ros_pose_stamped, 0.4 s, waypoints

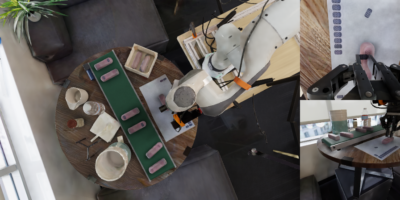R 399 100 57, 3 1 -100, 100 4 3, 16. Camera 510 96 963, -3 -7 -100, -89 45 0
pose: {position: {x: 0.3987, y: 0.0999, z: 0.0569}, orientation: {x: 0.692, y: 0.721, z: 0.014, w: 0.005}}
gripper: {position: 0.0164}

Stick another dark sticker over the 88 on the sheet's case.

pose: {position: {x: 0.4114, y: 0.0980, z: 0.0487}, orientation: {x: 0.695, y: 0.719, z: -0.001, w: 0.001}}
gripper: {position: 0.0003}
